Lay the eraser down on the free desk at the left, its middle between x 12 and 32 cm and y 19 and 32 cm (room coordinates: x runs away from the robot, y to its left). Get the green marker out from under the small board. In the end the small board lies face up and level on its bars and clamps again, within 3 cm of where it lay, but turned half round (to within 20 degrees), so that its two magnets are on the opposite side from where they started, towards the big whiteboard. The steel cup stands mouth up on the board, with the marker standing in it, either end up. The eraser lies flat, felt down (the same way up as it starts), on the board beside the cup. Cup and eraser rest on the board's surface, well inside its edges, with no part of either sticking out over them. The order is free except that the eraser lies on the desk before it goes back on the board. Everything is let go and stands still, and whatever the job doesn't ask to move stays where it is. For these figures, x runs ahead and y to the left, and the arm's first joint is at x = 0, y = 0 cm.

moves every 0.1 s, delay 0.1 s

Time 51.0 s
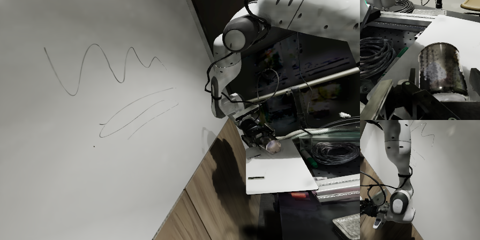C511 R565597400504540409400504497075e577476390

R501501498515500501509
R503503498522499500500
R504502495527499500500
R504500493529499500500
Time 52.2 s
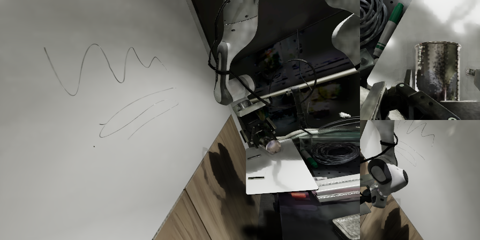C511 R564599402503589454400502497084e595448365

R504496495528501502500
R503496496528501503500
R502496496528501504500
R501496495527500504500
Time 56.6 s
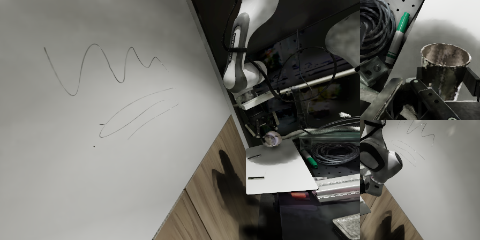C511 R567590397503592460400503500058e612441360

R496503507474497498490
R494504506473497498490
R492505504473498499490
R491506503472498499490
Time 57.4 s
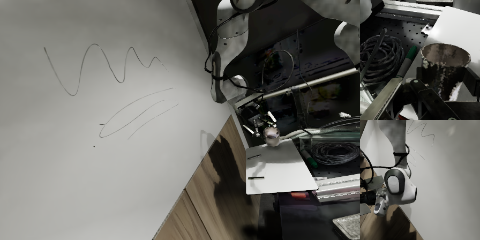C511 R569587398505560420400506499058e585458374

R489505501470500502490
R488505501470500502490
R488507501471500503490
R488509501473501503490
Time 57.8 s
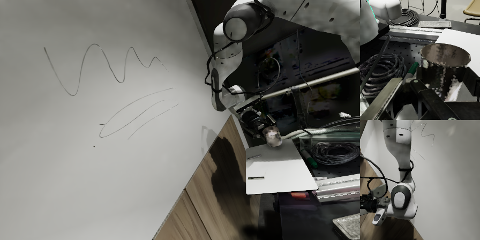C511 R570587398505537407400508498058e579471386

R488512501480500503490
R488514500486500503490
R487513499491500504490
R486510498493500504490
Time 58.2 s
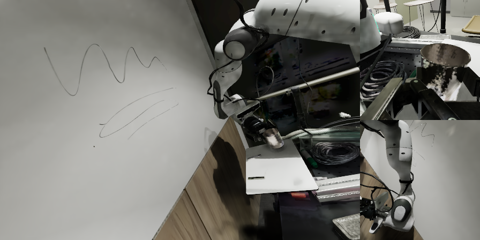C511 R570590398505522402400508497058e577482394

R487509498494501504490
R487508498494501504490
R488506497494501504490
R489504497494501504490
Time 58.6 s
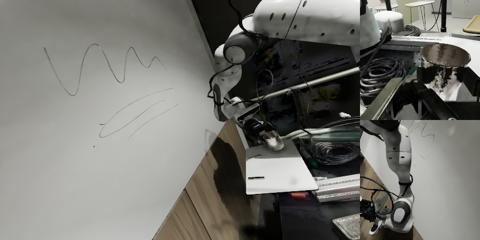C511 R570593399506521402400508496058e576485396

R489502496495502504490
R489502496495502504490
R489502496495502504490
R489502496495501504490
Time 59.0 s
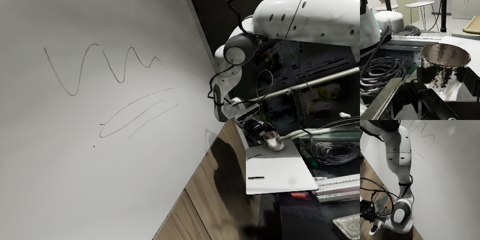C511 R569593399505520402400508496058e576486396

R491502497496501503490
R494502498497500502490
R497501499
hold
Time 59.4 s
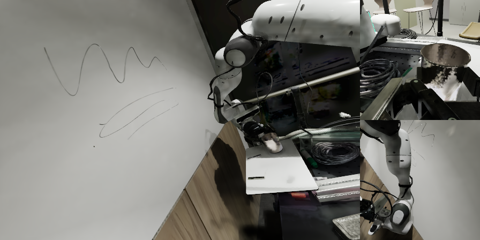C511 R567593398504516401400505497058e575488397

hold
hold
hold
R500501500501500500522
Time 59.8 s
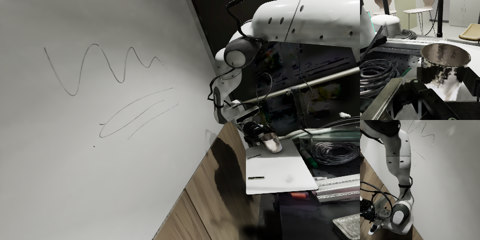C511 R567593398504516401400504496058e575489397

R500501500501500500522
R500501500501500500522
R500501500501500500516
R500501500501500500507
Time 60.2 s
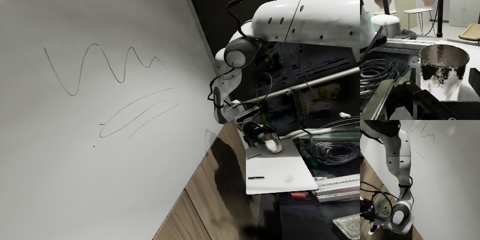C511 R567593398504516401400504497076e575489397

hold
hold
hold
hold
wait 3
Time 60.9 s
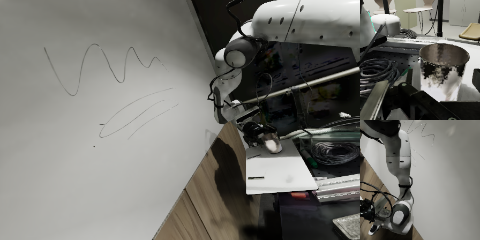C511 R567594398504516401400504497080e575489397

R500492500503498501500
R501485501506496501500
R501471502512491503500
R504459501517486504500
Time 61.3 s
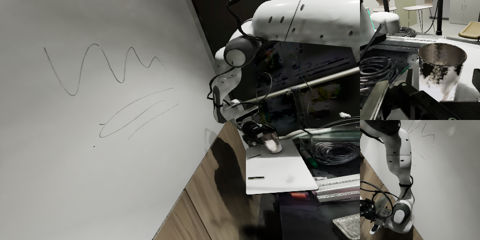C511 R566593399505519402400503496080e576486396

R505453498520482505500
R505452494520481507500
R506462487517479508460
R508472482514478508460
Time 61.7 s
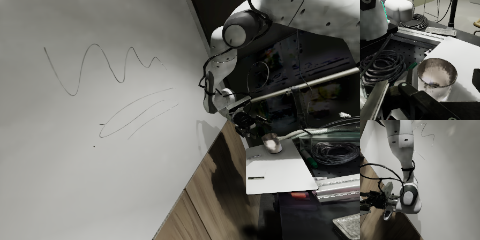C511 R565581401519537409402500480079e578472386

R509484478511476507460
R510493476508474507460
R509497476507473507468
R508499477506472507477
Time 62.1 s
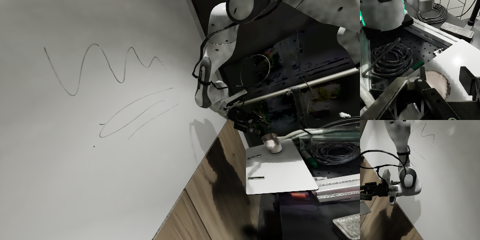C511 R565576397535549421410497458045e581461375

R508498478506472507486
R507496479506472507495
R507495480506472507500
R507495480506472507500
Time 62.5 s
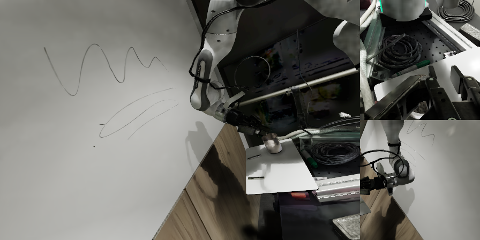C511 R564577391552557436425495434027e583456367

R507495481506472508500
R507495481506472508500
R507495481506472508500
R507495482506472508500
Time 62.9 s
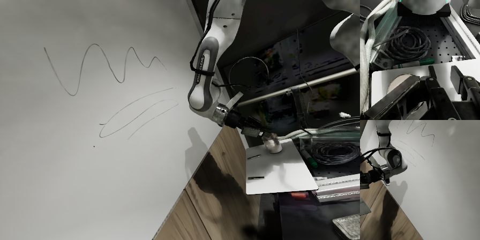C511 R563576385563564456446495416027e588450360

R507496482506472508500
R507496483506472507500
R509498484505471506500
R510499485505471505500
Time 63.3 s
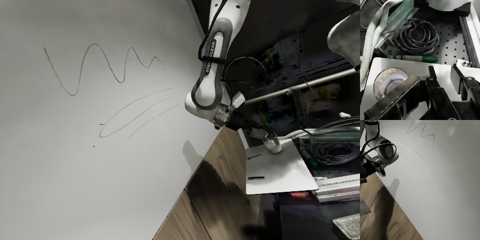C511 R563576380567571478471498404027e594446354

R513502486504471504500
R515504487503471503500
R516506489503471501500
R516507490503470500500
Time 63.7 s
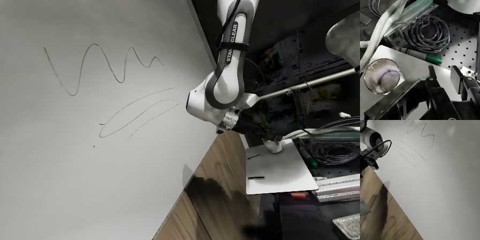C511 R565577375568574500498502400027e600443350

R516507490503470500500
R515507490502470500500
R515507490502470500500
R515506491502470500500
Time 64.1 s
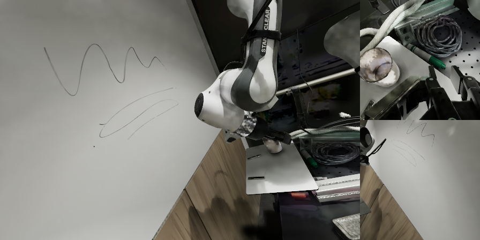C511 R568580371565573522527505404027e603441346

R515506491502470499500
R514506491502470499500
R513506490502470499500
R512506490502470499500
